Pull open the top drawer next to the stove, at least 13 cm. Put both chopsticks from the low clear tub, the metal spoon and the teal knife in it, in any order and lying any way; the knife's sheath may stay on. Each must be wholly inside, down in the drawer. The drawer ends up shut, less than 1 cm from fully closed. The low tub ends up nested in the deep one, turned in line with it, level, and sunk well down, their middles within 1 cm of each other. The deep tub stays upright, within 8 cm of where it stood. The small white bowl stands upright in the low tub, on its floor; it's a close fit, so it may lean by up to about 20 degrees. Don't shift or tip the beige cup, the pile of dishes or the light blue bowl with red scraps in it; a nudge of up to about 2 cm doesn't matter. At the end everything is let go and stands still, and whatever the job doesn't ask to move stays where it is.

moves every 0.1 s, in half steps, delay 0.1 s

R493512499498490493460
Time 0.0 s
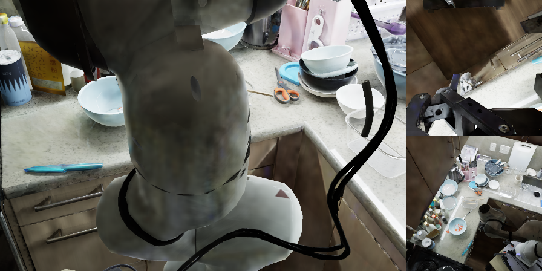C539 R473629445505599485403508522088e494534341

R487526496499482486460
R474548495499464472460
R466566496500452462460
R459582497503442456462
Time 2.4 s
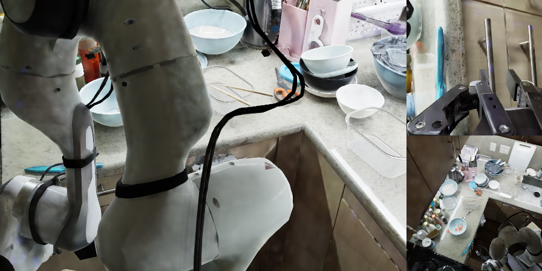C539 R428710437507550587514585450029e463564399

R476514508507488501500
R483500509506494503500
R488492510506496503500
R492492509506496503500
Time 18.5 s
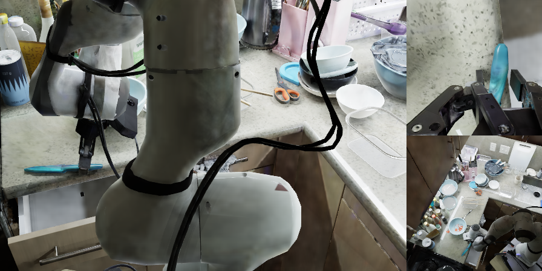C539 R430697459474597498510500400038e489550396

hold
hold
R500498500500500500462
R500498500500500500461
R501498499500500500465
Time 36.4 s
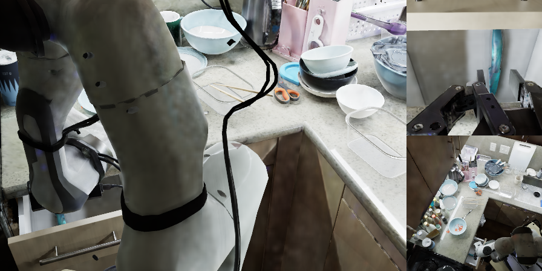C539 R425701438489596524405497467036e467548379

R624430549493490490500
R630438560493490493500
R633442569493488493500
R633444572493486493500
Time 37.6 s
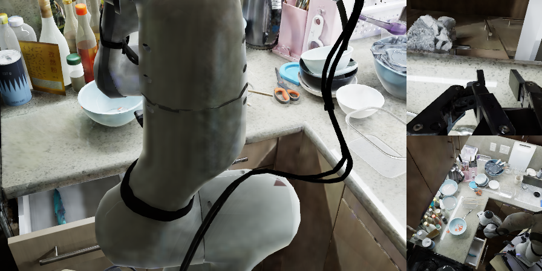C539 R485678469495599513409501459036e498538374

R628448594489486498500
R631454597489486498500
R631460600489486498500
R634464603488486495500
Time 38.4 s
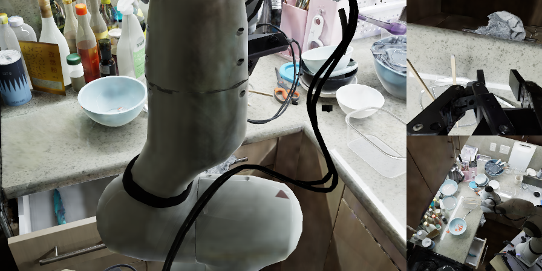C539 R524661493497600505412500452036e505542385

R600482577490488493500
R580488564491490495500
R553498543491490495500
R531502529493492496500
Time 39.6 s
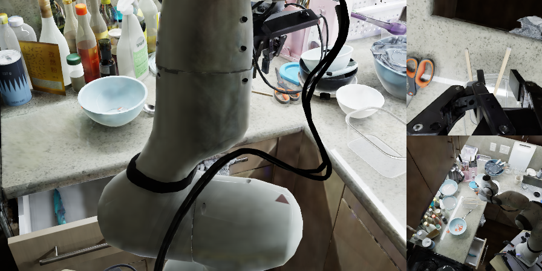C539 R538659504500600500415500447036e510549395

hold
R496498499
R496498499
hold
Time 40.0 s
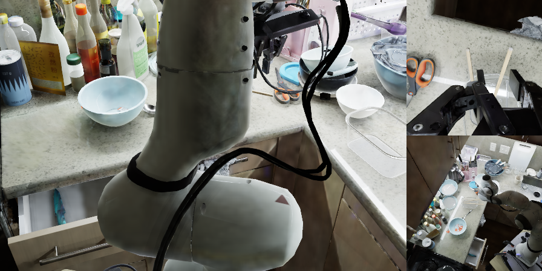C539 R538659504500600500415500447036e510549396

hold
hold
hold
R499522501500502500540
R497546506500502500540
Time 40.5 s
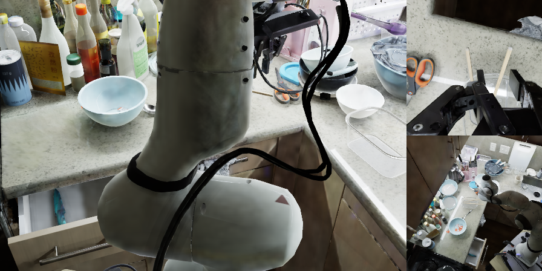C539 R538659504500600500415500447038e510550396

R497572509500502500540
R496590516501504499540
R496594519503504500532
R496590519503504500524
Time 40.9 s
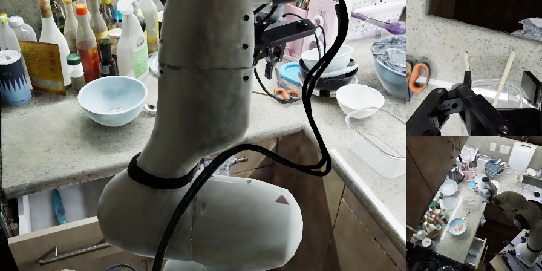C539 R538669504500600498415499447073e510552400

R498574517503504500515
R499560516506506500507
R499548516506506500500
R499542516506506500500
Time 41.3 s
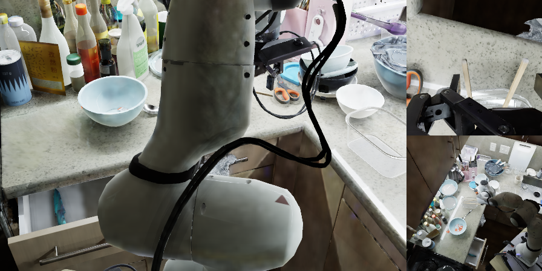C539 R538679505500600498416499446088e511556404

R499530513506506500500
R499520513506506500500
R499510513506506500500
R498506511506506500500
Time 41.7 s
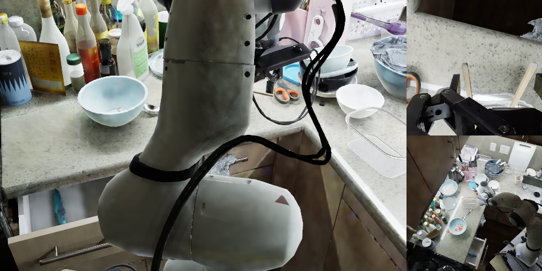C539 R538682505500600498416499446088e511558406

R498506511506506500500
R497506509504504501500
R497506503
R497504500
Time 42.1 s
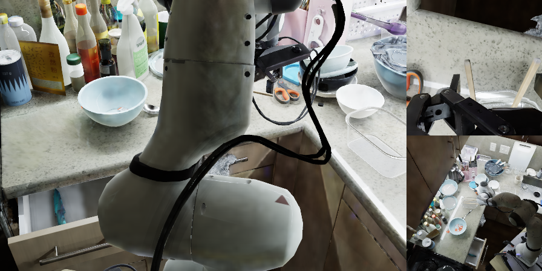C539 R538682506500600500415500448088e511558406

hold
hold
hold
hold
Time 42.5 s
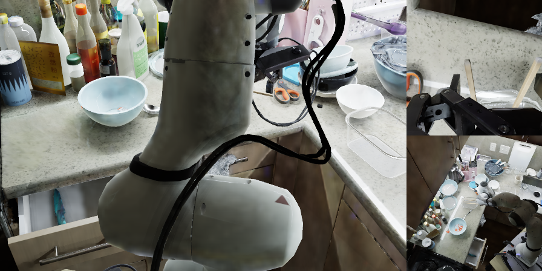C539 R537682507500600500414500448088e512558406

hold
R500500497500500500460
R500500497500500500460
R500498497500500500460
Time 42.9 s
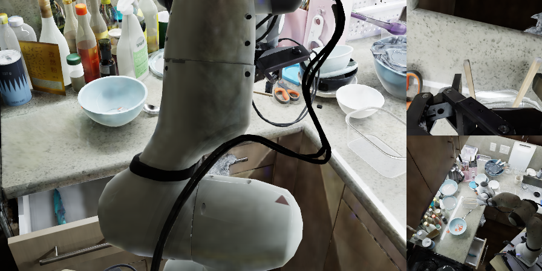C539 R537683506500600500414500449076e512558406

R501498499500500500460
R500498500500500500460
R500498500500500500460
R500498500500500500460
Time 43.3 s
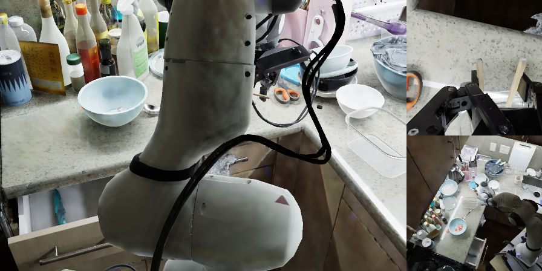C539 R537683506500600500414500449039e512558406

R500498500500500500461
R500498500500500500470
R500498500500500500479
R500498500500500500488
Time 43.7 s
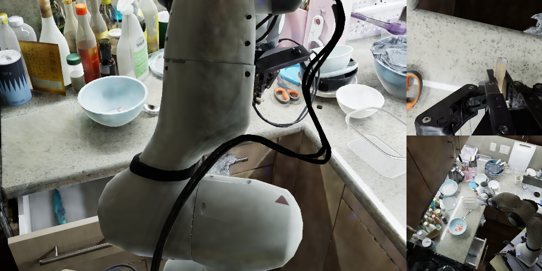C539 R537683506500600500414500449011e512558406

R500498500500500500489
R500498500500500500489
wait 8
R499472499
R499446499
R498404487
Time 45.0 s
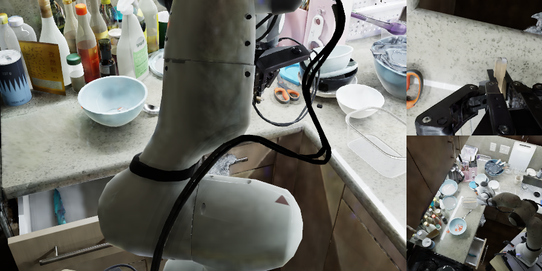C539 R537681507500600501414500449011e511556404

R498372473
R497362432494502497490
R498366397493502496490
R496398349491504492490
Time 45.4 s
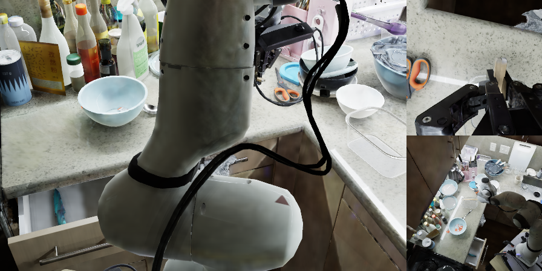C539 R536662503499600502414500449011e510549395

R495426318491506489490
R483454298490508488490
R471468290490508488490
R451480294490508488490
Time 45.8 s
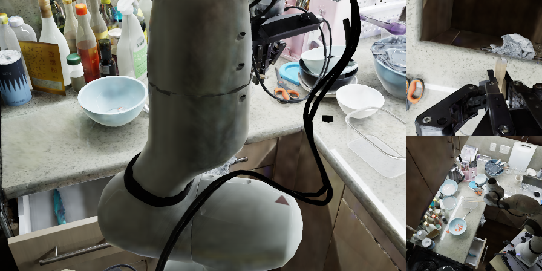C539 R535652480502600498412500452011e507539375

R436486301491506486490
R414496314492506485490
R402504324492506485490
R393512333492508485490
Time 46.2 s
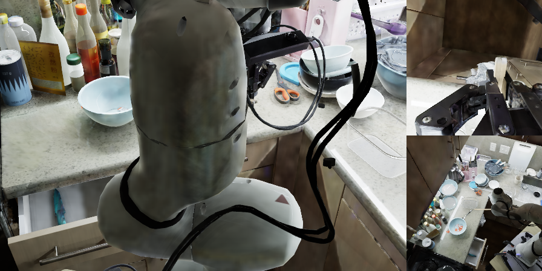C539 R523652453505600492411501455011e502534353

R394514341492508485490
R393518351494508483490
R390522360494508483490
R381528370495508485490
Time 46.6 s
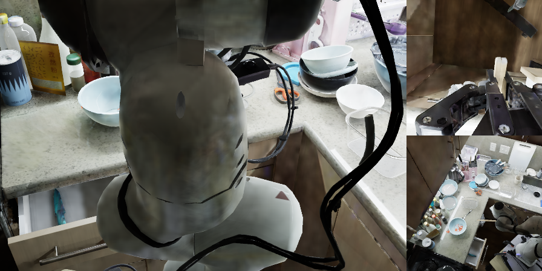C539 R505657431511599487410504457011e498535335

R371532380495508487490
R366538395494508489490
R361544406494508489490
R354550422493508490490
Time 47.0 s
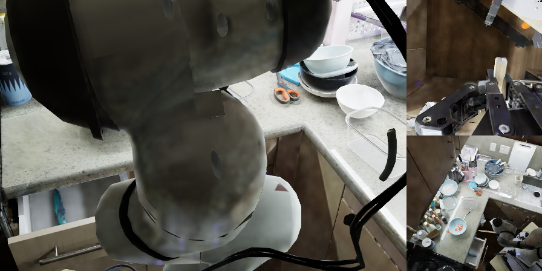C539 R484664414516597484409508460011e497537326

R348558435494508492490
R350562453493506493490
R352568466491506495490
R373556481491506497490
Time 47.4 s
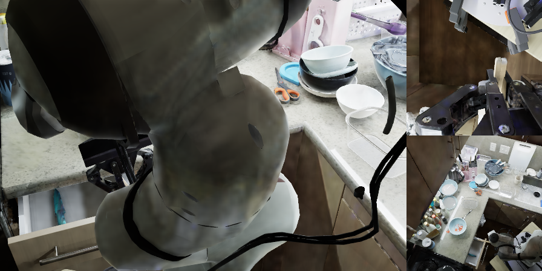C539 R465672404520596483408512462011e496536331

R389546490490506499490
R422530499490506502490
R445518503493504502490
R463508507
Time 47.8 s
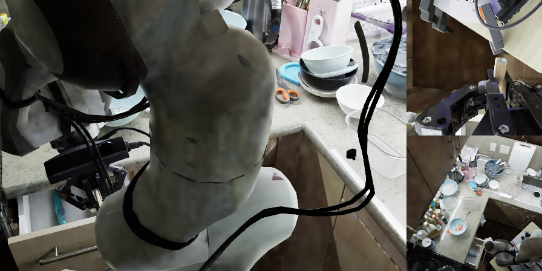C539 R455678401521596479408512463011e492534341

R472502507
R476500508
R476498508
R480500506
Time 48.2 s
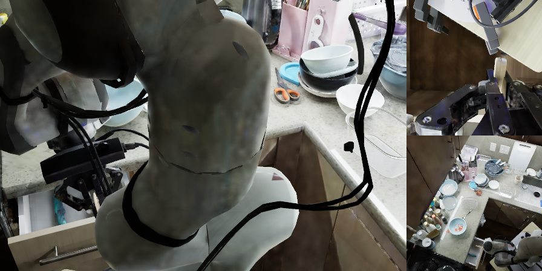C539 R453678402520596478407511464011e491534344

R486502503
R493502502
hold
hold
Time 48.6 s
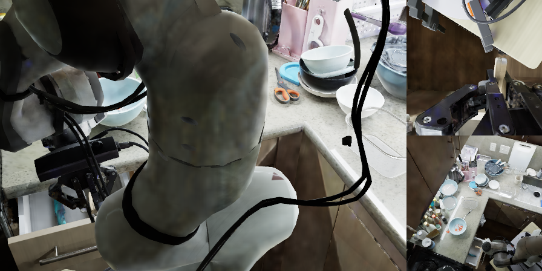C539 R451678402519596477407510464011e491534346

R507498501
R507498501
R506498500
R506498500
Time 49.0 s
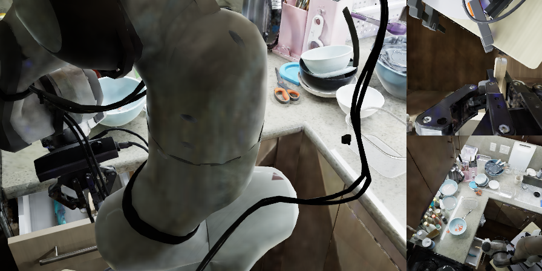C539 R451678402520595478407511464011e491534346

R504498501
R503498500
R503498500
R503498500
R496514519503500503490
R490528537505502507490
R481550559505502510490
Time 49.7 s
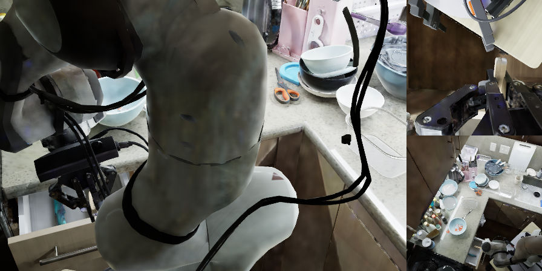C539 R450678404519596480408511464011e490534349

R476568573503504514490
R469580583502504515490
R464586589501506517490
R459588591501506517490
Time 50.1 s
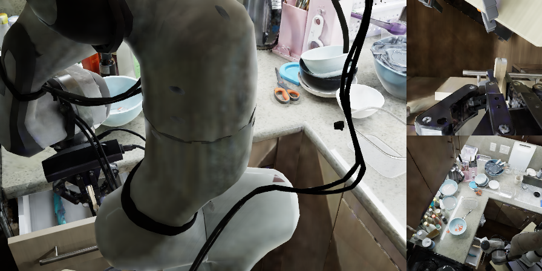C539 R448686415514598485407508464011e489536361

R457588591501506517490
R458588586503504517490
R459586585505504518490
R463580578508504518490
